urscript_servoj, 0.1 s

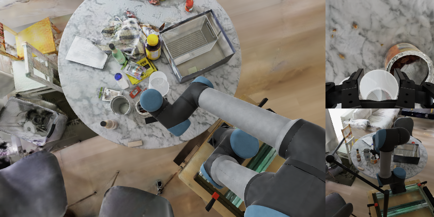R joints -182 -90 135 -138 -93 -146, 399 108 105, 7 -5 -100, 59 81 0, 43. Camera 283 179 966, 8 -10 -99, -77 -64 0
servoj([-3.1749, -1.5751, 2.3501, -2.4163, -1.6208, -2.5475])
rq_move(127)

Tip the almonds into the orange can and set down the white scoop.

servoj([-3.2230, -1.6084, 2.3337, -2.2891, -1.5610, -2.5583])
rq_move(128)
